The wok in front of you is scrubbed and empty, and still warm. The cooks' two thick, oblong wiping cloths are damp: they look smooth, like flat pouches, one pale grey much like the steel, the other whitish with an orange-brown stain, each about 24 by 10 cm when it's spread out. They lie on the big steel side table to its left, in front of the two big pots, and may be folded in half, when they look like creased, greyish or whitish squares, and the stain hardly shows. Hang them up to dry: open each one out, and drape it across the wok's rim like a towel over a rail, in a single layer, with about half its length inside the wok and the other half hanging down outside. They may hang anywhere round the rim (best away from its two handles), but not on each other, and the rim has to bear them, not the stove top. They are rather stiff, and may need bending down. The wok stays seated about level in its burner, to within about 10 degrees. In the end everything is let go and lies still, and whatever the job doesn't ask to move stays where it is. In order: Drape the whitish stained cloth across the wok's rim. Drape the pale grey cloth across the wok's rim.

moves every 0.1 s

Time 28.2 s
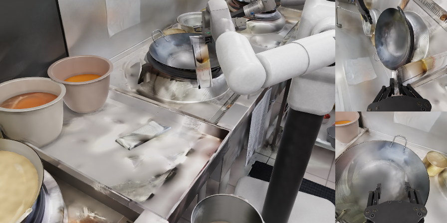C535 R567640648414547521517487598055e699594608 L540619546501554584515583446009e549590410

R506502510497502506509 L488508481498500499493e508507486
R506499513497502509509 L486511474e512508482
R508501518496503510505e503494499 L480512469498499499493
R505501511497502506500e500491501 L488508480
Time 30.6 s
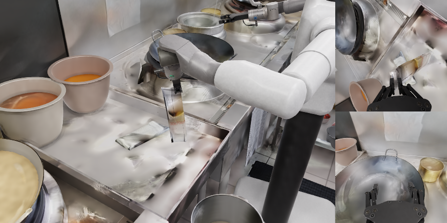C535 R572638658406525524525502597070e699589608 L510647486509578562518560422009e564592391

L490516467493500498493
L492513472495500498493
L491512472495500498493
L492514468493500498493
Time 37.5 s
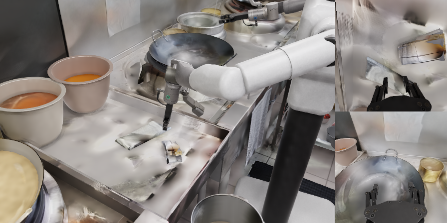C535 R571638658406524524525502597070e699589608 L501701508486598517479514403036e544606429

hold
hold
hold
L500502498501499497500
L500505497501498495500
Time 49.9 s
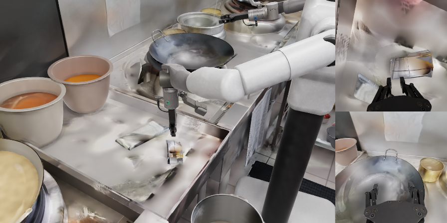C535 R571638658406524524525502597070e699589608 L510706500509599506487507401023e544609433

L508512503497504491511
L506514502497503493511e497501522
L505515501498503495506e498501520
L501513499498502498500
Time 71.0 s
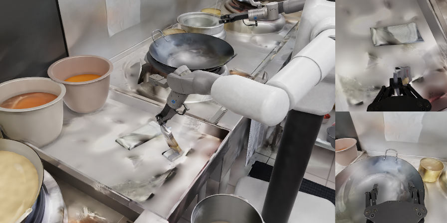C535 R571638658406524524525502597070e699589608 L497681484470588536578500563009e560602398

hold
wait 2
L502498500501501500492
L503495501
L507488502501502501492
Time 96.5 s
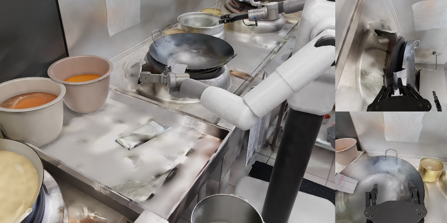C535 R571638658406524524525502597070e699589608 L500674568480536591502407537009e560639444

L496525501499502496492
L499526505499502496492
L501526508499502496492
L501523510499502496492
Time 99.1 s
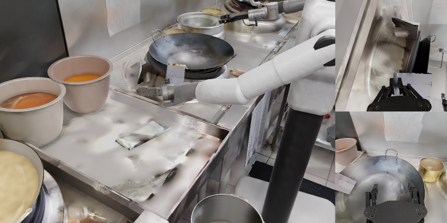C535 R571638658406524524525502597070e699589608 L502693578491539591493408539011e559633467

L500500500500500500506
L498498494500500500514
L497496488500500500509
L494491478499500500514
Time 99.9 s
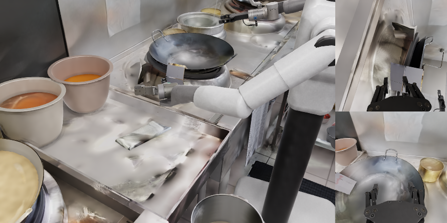C535 R571638658406524524525502597070e699589608 L498685564492543590493410543034e557635451

L485463462494501503500
L487462463492502502500
L486468467491502504500e497494483
L485476470491502506500e498496491
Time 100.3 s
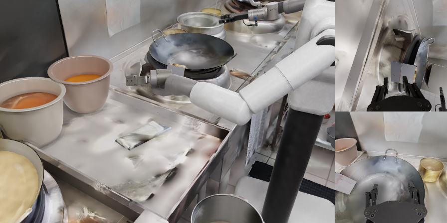C535 R571638658406524524525502597070e699589608 L492673549492555583498416555034e554631440

L491487482495501503500
L488500482492502504500
L485508478487503507500
L481514474485503509500
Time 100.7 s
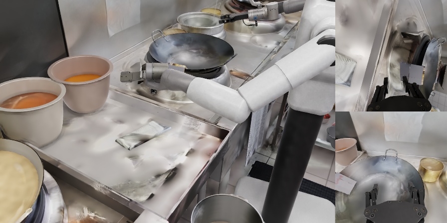C535 R571638658406524524525502597070e699589608 L487673541489565575507425566034e552628439

L482518475485505510500e494492503
L482519476486505511500
L484517480488505511500
L485517479488506512500
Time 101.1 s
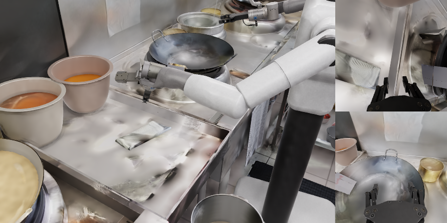C535 R571638658406524524525502597070e699589608 L478682530481578560526445579034e550625439

L484518477488506512500
L484517477488506512500
L484517476488507511500
L483516475488508511500
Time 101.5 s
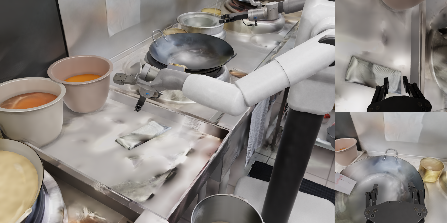C535 R571638658406524524525502597070e699589608 L472688522474582550541462583034e549623438

L483516474488508512500
L483516474489508512500
L484517474489508512500
L490510484493504507500
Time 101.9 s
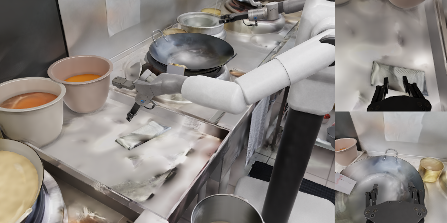C535 R571638658406524524525502597070e699589608 L465694512464584541555484582034e548620436

L492509486495504506500
L489509485494506509500
L490511482493505508500
L496506491497503504500
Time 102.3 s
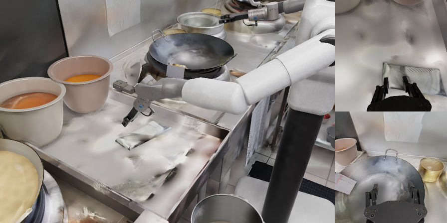C535 R571638658406524524525502597070e699589608 L461697507458583538561495579034e548620434

L496505493498503503500
L495506491497503504500
L495506491496502504500
L496505493497502504500
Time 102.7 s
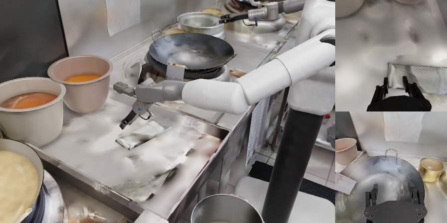C535 R571638658406524524525502597070e699589608 L459698505454581536564502577034e548619433

L498504494498502503500
L499505494498502502500
L499505496499502502500
L499504495499502502500
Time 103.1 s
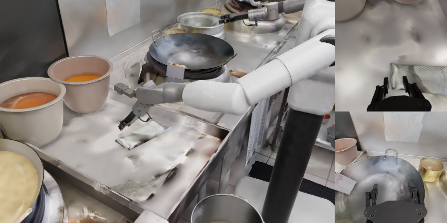C535 R571638658406524524525502597070e699589608 L458699503453580536566505575034e548619433

L498505493498502501500
L499504496
L499502499
hold
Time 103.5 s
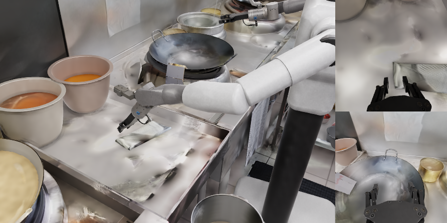C535 R571638658406524524525502597070e699589608 L457700502453581536567506574034e548619433

hold
hold
L500505501
L499510501
L498522500499500501500
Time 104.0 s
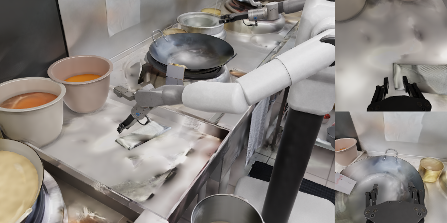C535 R571638658406524524525502597070e699589608 L456703502452580536567507574034e548620435

L498531499
L499533500
L498530499
L498523500
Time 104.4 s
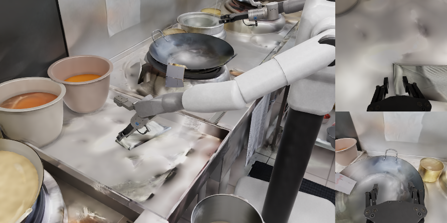C535 R571638658406524524525502597070e699589608 L455714503452580536567507574034e549624444

L499519499
L499512499
L499508499
L500505499500499499490
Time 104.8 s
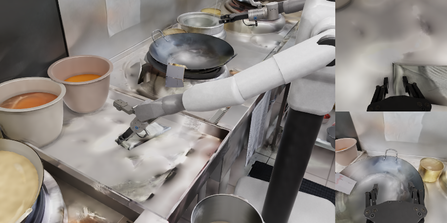C535 R571638658406524524525502597070e699589608 L454718504452580536567507574031e550625451

L501505498500499499490
L501505497499499500482
L501505497499500500487
L502505498500500499481
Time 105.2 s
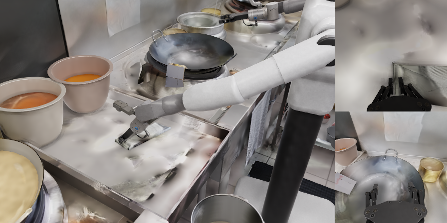C535 R571638658406524524525502597070e699589608 L454719503452580536567507574012e550625453

L502504499500500499487
L501503499500500500492
L501502500499500500492
L502499500500500500492
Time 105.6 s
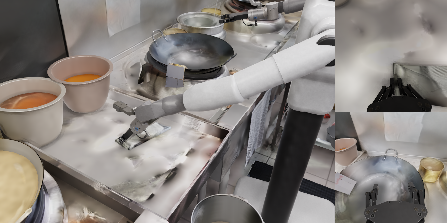C535 R571638658406524524525502597070e699589608 L454719503452580536567507574009e550625453

L502496500
L503489500502501501492
L504483502502501503492
L507477504503502503492
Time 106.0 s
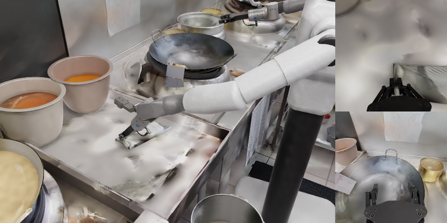C535 R571638658406524524525502597070e699589608 L455713504450578538567508574009e550624443

L511473509504503503492
L511471509503503503492e505501469
L512472510503503503492e506502475
L509478508504502502492
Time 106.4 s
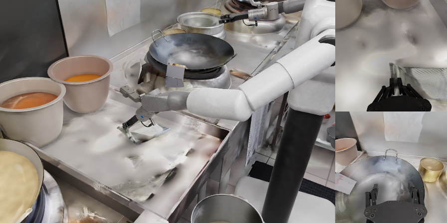C535 R571638658406524524525502597070e699589608 L459702508448574543570507571009e551624432

L506486504
L503495500
hold
hold
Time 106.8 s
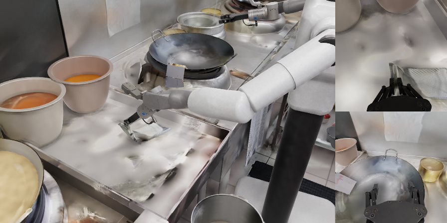C535 R571638658406524524525502597070e699589608 L460700508448573544570507571009e551623429

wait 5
L501496501
L503492503500501501492
L506482506
L508475508500502502492
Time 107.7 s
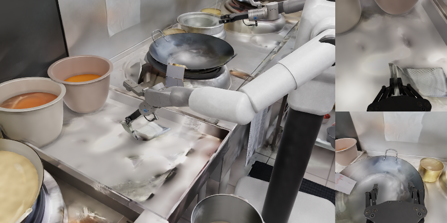C535 R571638658406524524525502597070e699589608 L462695509448573544571508570009e551622427

L510468512500503503492
L512464513500503503492
L513460515500504503492
L513459515499504504492
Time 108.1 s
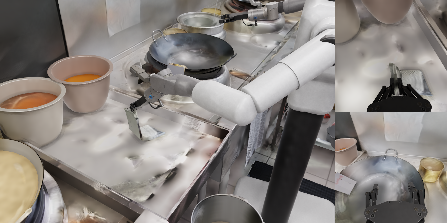C535 R571638658406524524525502597070e699589608 L468682514447572546573511567009e551620423

L514458516498503505492e501500497
L516458516498502505492e501502499
L517459518499503505492
L518460518498504505492
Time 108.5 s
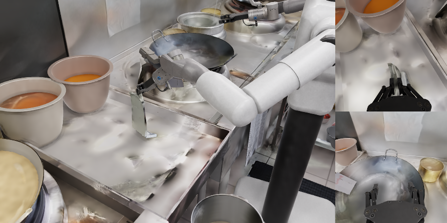C535 R571638658406524524525502597070e699589608 L475666519444570545575519564009e551619421

L517461515498507506492
L519464516498510506492
L520471512497513507492
L522474512497516508492
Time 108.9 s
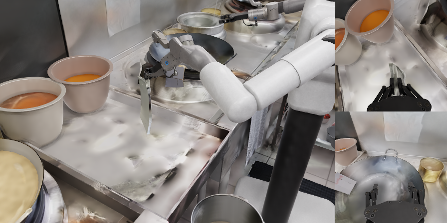C535 R571638658406524524525502597070e699589608 L484652525446566552583529548009e550613418

L522477509497517508492
L523477510497517508492
L523478509497517508492
L523477510498517508492
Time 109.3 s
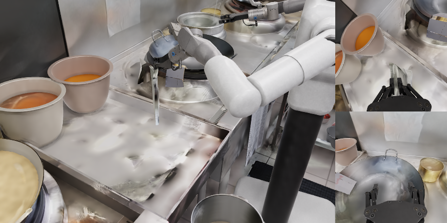C535 R571638658406524524525502597070e699589608 L494643529454563563588540525009e550606413

L522477509498517508492
L523477510499517509492
L523477510500517509492
L524479509500517508492
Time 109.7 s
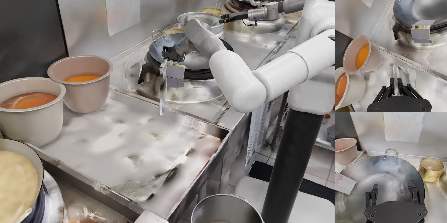C535 R571638658406524524525502597070e699589608 L503635533462558572587550505009e551601410

L524479511501517508492
L526480514501517508492
L527484518501516508492
L527486520502514507492
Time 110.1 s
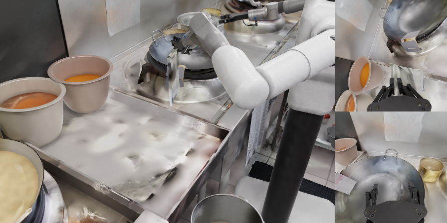C535 R571638658406524524525502597070e699589608 L513628539474553581579559487009e551597408

L522490517501511504492
L523491518501511504492
L525490522502512506492
L525491520502512505492e495506510
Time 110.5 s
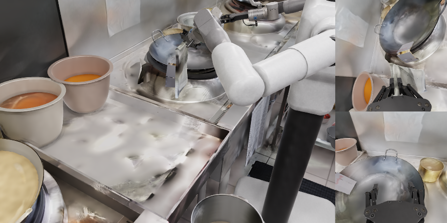C535 R571638658406524524525502597070e699589608 L523624546484550585572565475009e549597411

L525491520503512504492e495507511
L527490522503512504492
L524492520502511504492
L524491520503512504492
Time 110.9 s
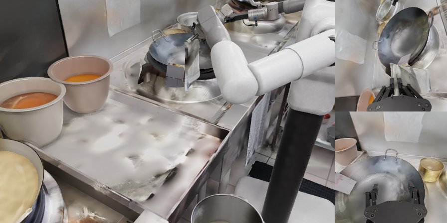C535 R571638658406524524525502597070e699589608 L534620554496545589563570467009e547599416

L525491521504513505492
L523491520503511504492
L523492520503511503492
L525490522504512504492
